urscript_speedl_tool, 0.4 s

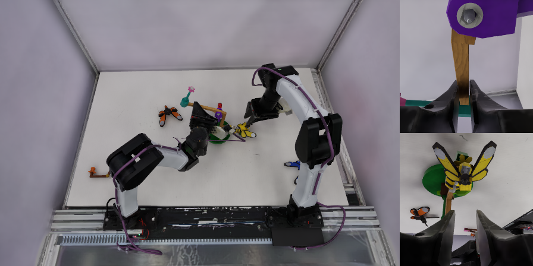R 171 827 508, -18 98 -4, 18 -1 -98, 28. L -35 780 544, 15 2 99, -21 98 1, 12. Camera 968, -3 88 48, 100 3 0

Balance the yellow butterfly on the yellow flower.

speedl(in_tool([0.000, 0.000, 0.000, 0.00, 0.00, 0.00]), a=5) # right
rq_move(172) # right
speedl(in_tool([-0.002, 0.003, -0.001, -0.02, -0.01, 0.04]), a=5) # left
rq_move(177) # left
